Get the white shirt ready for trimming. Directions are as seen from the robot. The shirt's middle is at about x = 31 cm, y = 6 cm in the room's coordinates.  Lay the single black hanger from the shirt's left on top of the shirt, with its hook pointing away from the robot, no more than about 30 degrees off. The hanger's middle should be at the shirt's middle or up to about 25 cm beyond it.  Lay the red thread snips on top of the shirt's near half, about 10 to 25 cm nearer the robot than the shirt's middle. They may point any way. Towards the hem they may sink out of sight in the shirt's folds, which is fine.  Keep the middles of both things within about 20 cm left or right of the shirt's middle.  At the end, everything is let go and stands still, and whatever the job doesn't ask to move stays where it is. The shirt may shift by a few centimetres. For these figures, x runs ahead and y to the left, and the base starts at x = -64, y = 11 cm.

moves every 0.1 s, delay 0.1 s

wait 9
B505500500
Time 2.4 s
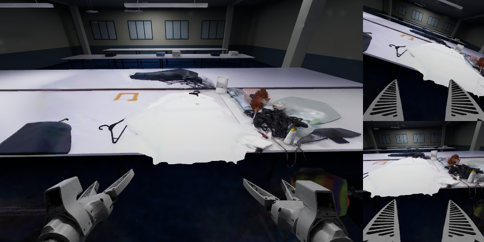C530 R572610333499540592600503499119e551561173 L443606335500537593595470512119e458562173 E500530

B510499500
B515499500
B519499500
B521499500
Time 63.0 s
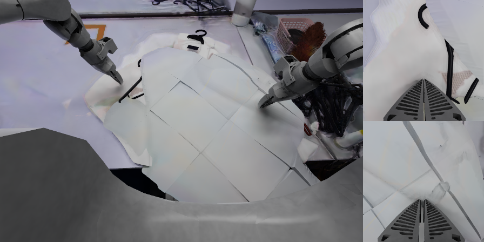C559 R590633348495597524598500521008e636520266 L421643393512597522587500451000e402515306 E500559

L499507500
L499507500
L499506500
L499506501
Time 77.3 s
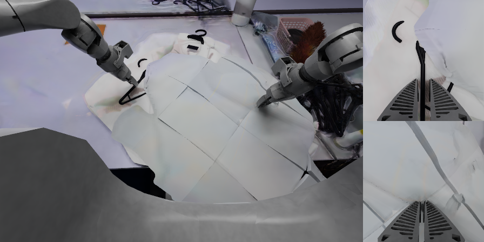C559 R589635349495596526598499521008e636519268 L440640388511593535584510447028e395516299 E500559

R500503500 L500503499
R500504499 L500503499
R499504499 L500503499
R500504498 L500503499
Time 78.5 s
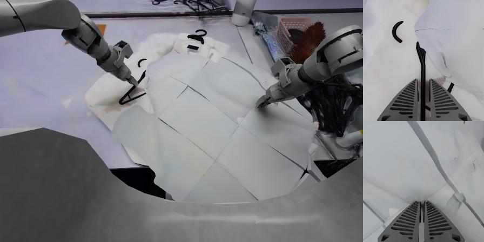C559 R589636350495596526598500521008e636519268 L439640388511593535584510446028e395516299 E500559

hold
L500502499
R500501501 L500502499
R500502501 L500502499
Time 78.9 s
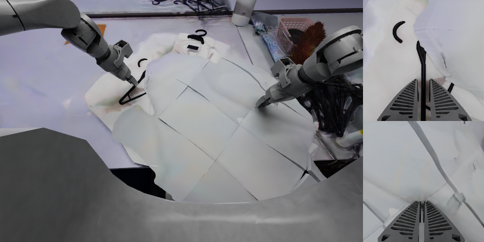C559 R589636349495596526598499521008e636519268 L439639389511593535584510446028e395516299 E500559

L499504499
L499505498
L499506499
L499507499
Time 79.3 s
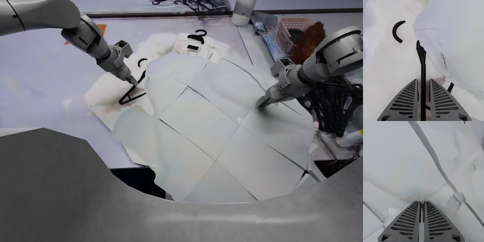C559 R589636349495596526598499521008e636519268 L439640388511593535584510446028e395516299 E500559

L499507499
L500500500
R501500501
hold
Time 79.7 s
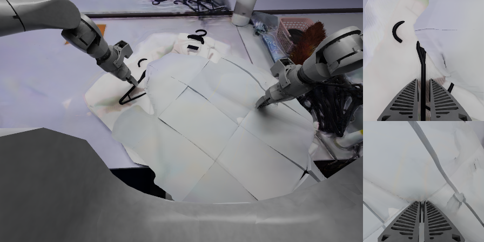C559 R589636349495596526598500521008e636519268 L439640388511593535584510446028e395516299 E500559

L500502500
L500502500
L500502500
R500495501 L499503499
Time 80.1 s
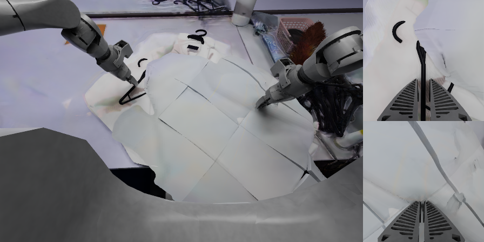C559 R589636349495596526598500521008e636519268 L439640388511593534584510446028e395516299 E500559

R500490501 L499503499
R500484503 L499503499
R499481505 L499503499
R499486507 L501503498
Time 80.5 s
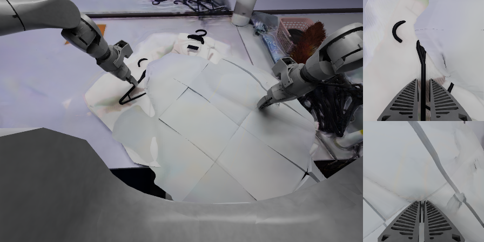C559 R589634347495597524598500521008e636520267 L439640388511593534584510446028e395516299 E500559

R499491507 L504503498
R499494506 L506503497
R499495506 L507503496
R499495506 L509503496
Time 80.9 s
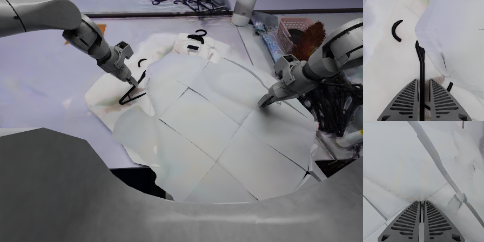C559 R589632348495597525598500521008e636520266 L440640387510593535584511447028e395516299 E500559

R499495506 L509503495
R498496504 L509503496
R498498503 L508503496
R498499502e500494503 L506501497
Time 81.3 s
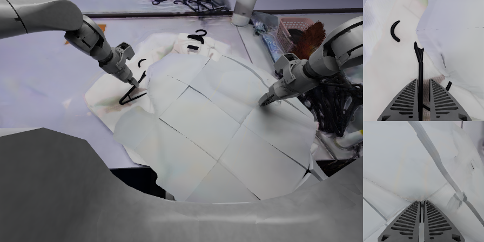C559 R590631349495597525598499521008e636520267 L441640387509593535584512447027e395516299 E500559

R498499502e500494503 L504500499
R498496506 L501500501
R500499503 L497500503
L494499504
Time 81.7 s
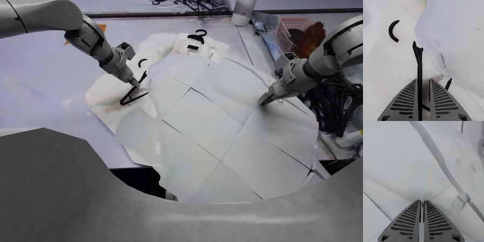C559 R589631349495597526598499521007e636518267 L442640386511593534584509446027e395516299 E500559

L494499504
R501502500 L493500505
L492501506
L492501506
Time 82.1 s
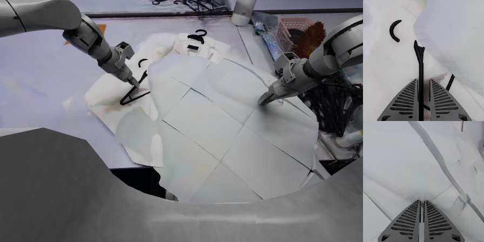C559 R589631349495596526598500521007e636518267 L441640387512593534584509446028e395516299 E500559

L495500504
L497500504
L497500504
L497500503
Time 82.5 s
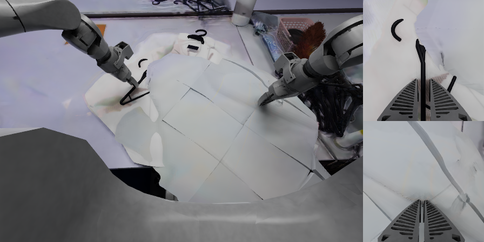C559 R589631349495596526598500521007e636518267 L440640387512593534584509446028e395516299 E500559

L497499503
L498500503
L498500502
hold
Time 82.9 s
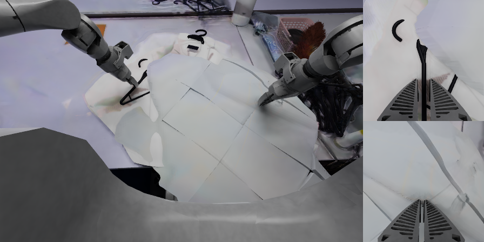C559 R589631349495596526598500521007e636518267 L440640387511593534584509446028e395516299 E500559

hold
hold
hold
L500502502501500500500
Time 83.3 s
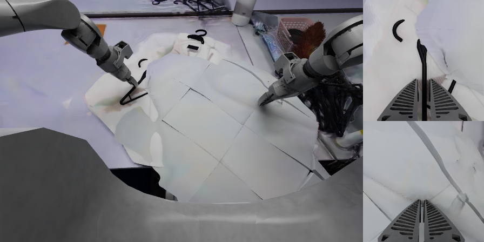C559 R589631349495596526598500521007e636518267 L440640388511593534584510446028e395516299 E500559

L500503502
L502504501
L502504501
L502505501
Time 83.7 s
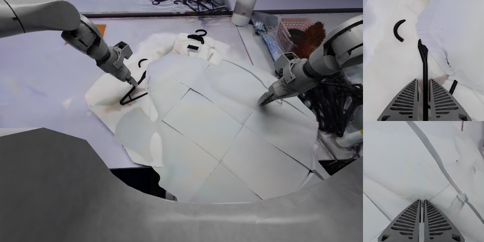C559 R589631349495596526598500521007e636518267 L439640388511593535584510447028e395516299 E500559

L501505501
L501505501
L502505501
L502505500
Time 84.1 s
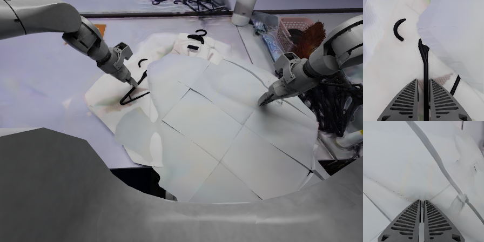C559 R589631349495596526598500521007e636518267 L439641388510593535584511447028e395517299 E500559

L502505500
L502505500
L502505500
L503504500
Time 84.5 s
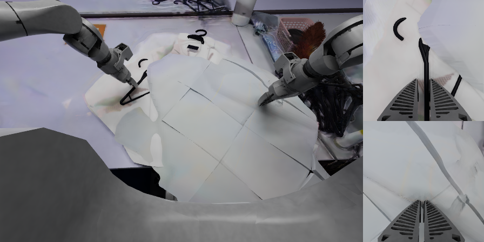C559 R589631349495596526598500521007e636518267 L438642389510593535584511447028e395517299 E500559

L503504500
L503504500
L503504500
L503505500
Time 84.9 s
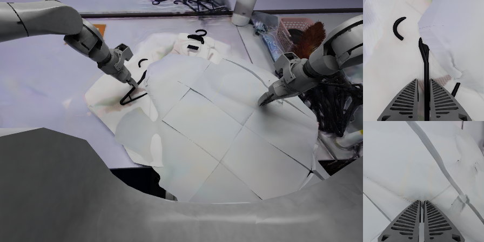C559 R589631349495596526598500521007e636518267 L438643389510593535584511447028e396517299 E500559

L503505499
L500500500
hold
hold
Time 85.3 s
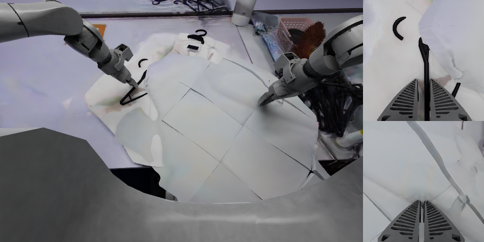C559 R589631349495596526598500521007e636518267 L438643389511593535584511447028e396517299 E500559

L501502499
L501502499
L501502500
L503503498500500500495
L506503497499500500495
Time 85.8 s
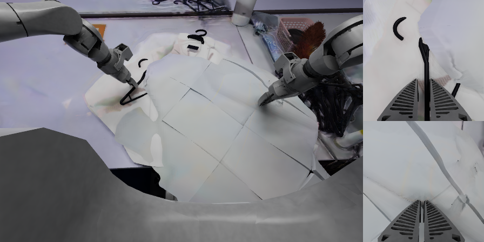C559 R589631349495596526598500521007e636518267 L438643389511593535584511447027e396517299 E500559

L505503498499500500474
L503502499499500500478
L501502500500500500490
L501502500500500500490
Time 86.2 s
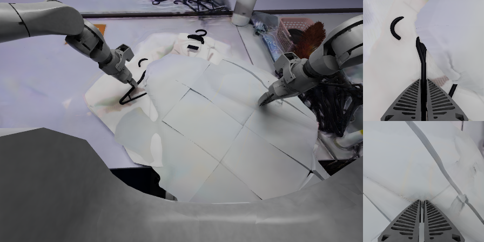C559 R589631349495596526598500521007e636518267 L440643388511593535584510446011e396517300 E500559

L501502500500500500490
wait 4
L499500500
L497500500
L492499499
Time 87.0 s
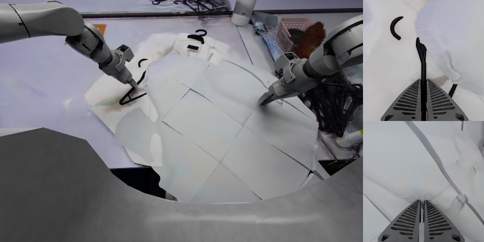C559 R589631349495596526598500521007e636518267 L439643388511593535584511446011e395518299 E500559

L487498498
L479500497500498501490
L474501497500496501490
L472501496500496500490
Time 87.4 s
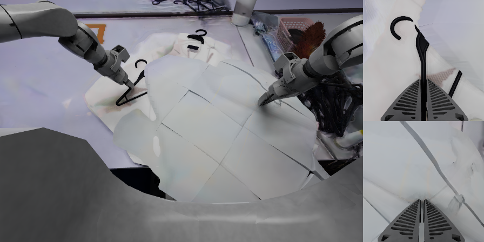C559 R589631349495596526598500521007e636518267 L434643386510593535585510448011e393517296 E500559

L472501496500496500490
L472502496500496501490
L472502496500497501490
L472502495500497500490
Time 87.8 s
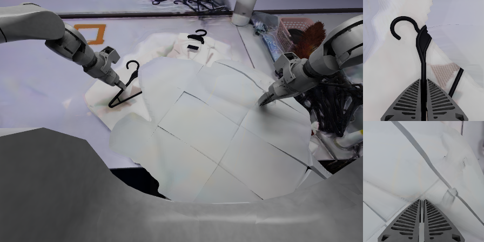C559 R589631349495596526598500521007e636518267 L424643384509593535587510452011e390516292 E500559

L472502495500496500490
L476502497500497501490
L480502498500498501490
L485501499
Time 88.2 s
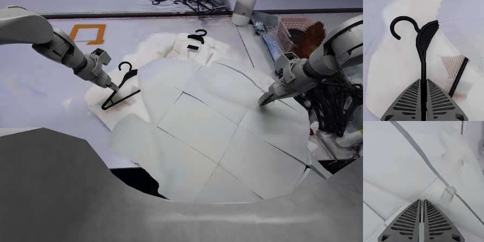C559 R589631349495596526598500521007e636518267 L416644382507593535589510455011e388516288 E500559

L489501500500498501490
L493501501
L495501501e498504498
L496500501
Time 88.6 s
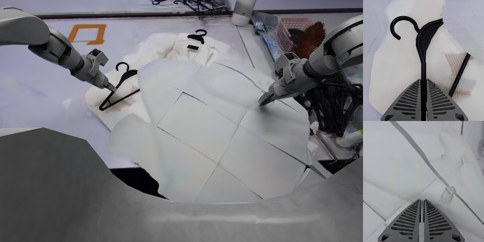C559 R589631349495596526598500521007e636518267 L413643382507593536590510457011e388516287 E500559

L496505497
L497503499
L497501501
L498500502
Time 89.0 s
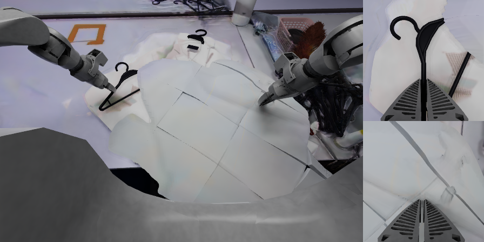C559 R589631349495596526598500521007e636518267 L413644381506593535590510457011e387516286 E500559

L498500501
hold
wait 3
R500503501
R500505501
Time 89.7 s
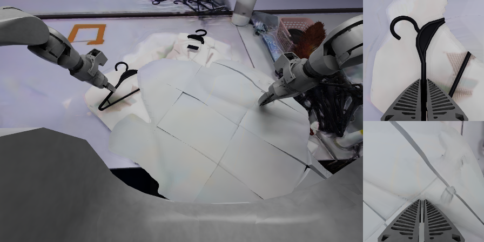C559 R589631349495596526598500521007e636518267 L412644381506593535590511457011e387516286 E500559

R500507499
R500509496
R500511494
R500512494
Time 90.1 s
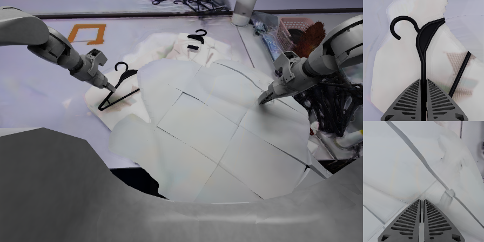C559 R589631351495596527598499521007e636518267 L412644381506593535590511457011e387516286 E500559

R500512494
R500512494
R500512495
R500512495
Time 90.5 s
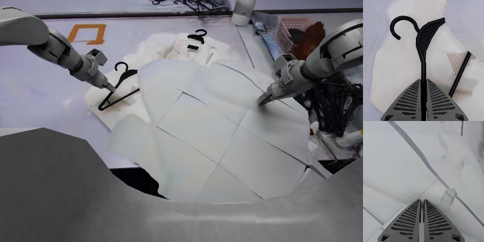C559 R589633351495596527598499521007e636518268 L412644381506593535590511457011e387516286 E500559

R500511495
R500511495
R500511495
R499511495
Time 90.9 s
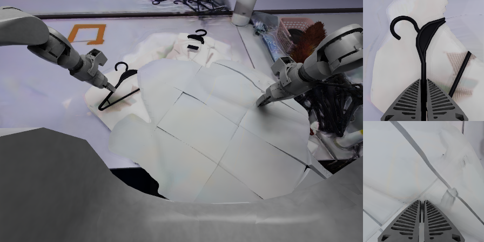C559 R589635351495596527598499521007e636518269 L412644381506593535590511457011e387516286 E500559

R499511495
R500511495
R500500500500500500500
R500500500
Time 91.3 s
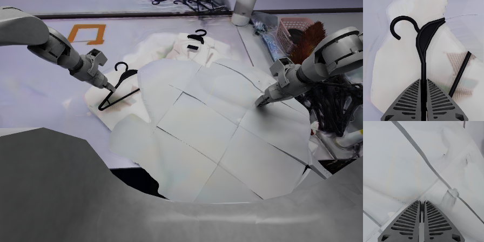C559 R588636351494596527598500521007e635518269 L412644381506593535590511457011e387516286 E500559

R500500499
R500500499
R500499499
R500498499
